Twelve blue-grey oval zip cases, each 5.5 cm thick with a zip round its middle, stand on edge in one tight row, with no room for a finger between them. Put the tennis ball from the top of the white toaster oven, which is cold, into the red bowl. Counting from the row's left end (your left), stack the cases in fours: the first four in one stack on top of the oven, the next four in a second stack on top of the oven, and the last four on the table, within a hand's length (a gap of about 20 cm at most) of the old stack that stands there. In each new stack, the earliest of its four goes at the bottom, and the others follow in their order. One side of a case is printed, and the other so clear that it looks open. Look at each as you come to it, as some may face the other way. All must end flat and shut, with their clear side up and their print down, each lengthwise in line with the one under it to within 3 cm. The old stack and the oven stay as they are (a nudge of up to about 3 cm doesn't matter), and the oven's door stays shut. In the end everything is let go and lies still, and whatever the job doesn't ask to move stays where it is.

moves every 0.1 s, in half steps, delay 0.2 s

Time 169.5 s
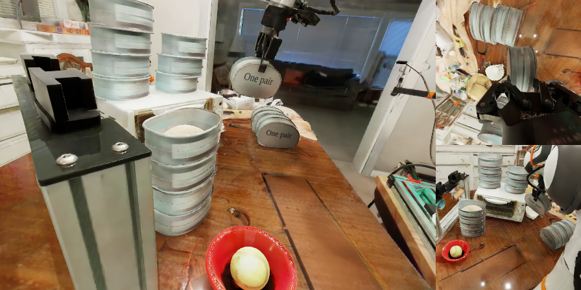C525 R533509431482597515518518403057e636420350

R446390494531464523490
R446406498531464523490
R446418500533464521490
R444428502533466521490
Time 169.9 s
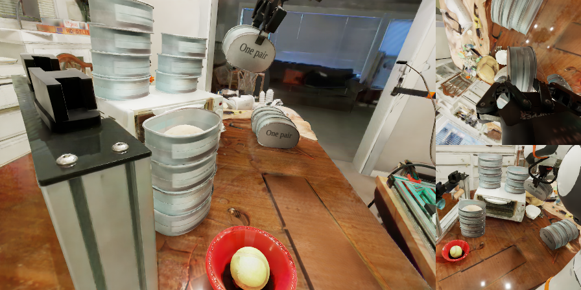C525 R525490431467591525529535411057e644418347

R440432502535466519490
R436436501537466520490
R430440501537468518490
R424446503537468518490
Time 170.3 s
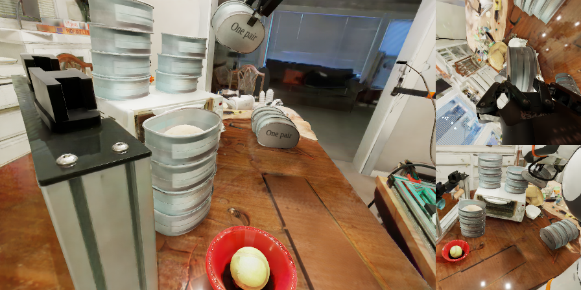C525 R516478432452581534537553424057e646418346

R416456505539470518490
R408466508541470518490
R399486512541472518490
R393500514541474518490
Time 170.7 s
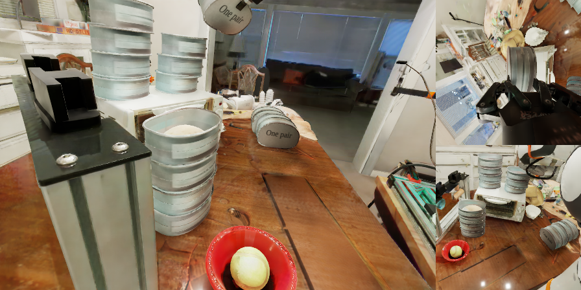C525 R505468431438568540540571441057e644418346

R391516516541476518490
R393524518539478516490
R417526521532486511490
R427526521528490507490
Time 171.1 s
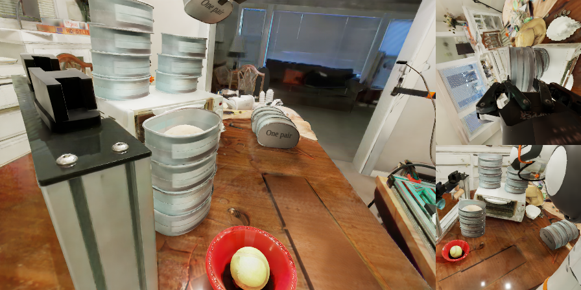C525 R492468431426552542538584461057e635420347

R441524528524492507490
R431530529530490511490
R445548530522494511490
R459566532516496509490e453538578
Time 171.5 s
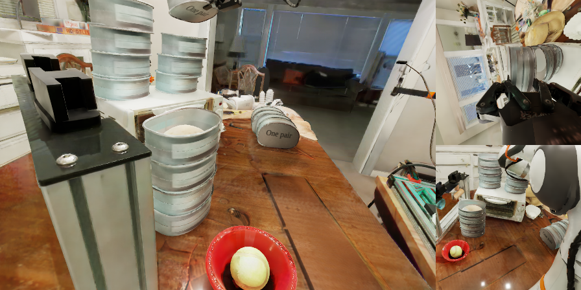C525 R484471430422544544536590475057e626423350

R471568533508498506490
R483558531
R489536524
R491520516
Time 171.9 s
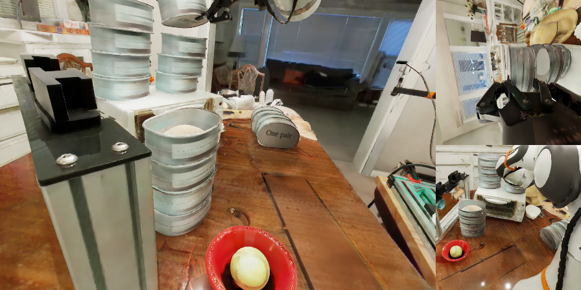C525 R480479432420539545534592482057e621426356

R491510514498502504531
R493508514498502502531
R495508516496502502531
R495510516496502502523
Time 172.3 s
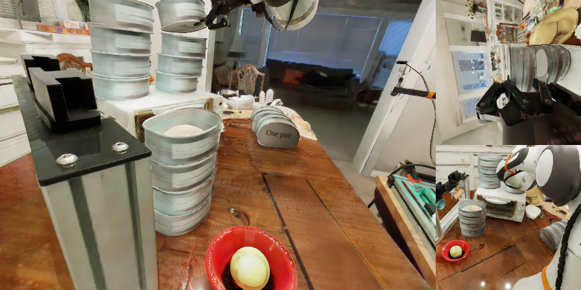C525 R479480432419538545534593483065e620427359

R495510516496502502514
R495510516496502502505
R495508516
R493506514
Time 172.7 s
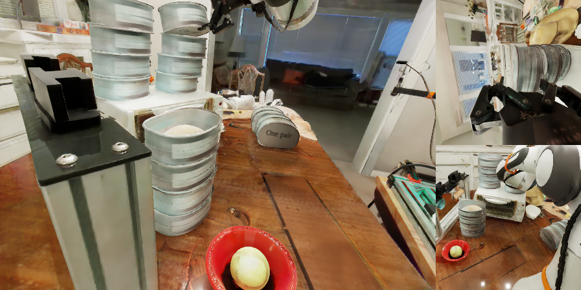C525 R479481432419538545534592482088e620427359

R492502508
R494500504
R496498500
hold
